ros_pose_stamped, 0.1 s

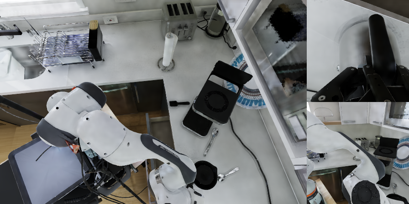R 257 -531 134, 44 -9 -90, 21 98 1, 28. Camera 149 -369 1008, 24 32 -92, 79 -61 0
pose: {position: {x: 0.2574, y: -0.5314, z: 0.1336}, orientation: {x: 0.106, y: 0.968, z: -0.019, w: 0.227}}
gripper: {position: 0.0283}

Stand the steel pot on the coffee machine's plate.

pose: {position: {x: 0.2589, y: -0.5273, z: 0.1771}, orientation: {x: 0.088, y: 0.970, z: -0.015, w: 0.227}}
gripper: {position: 0.0000}
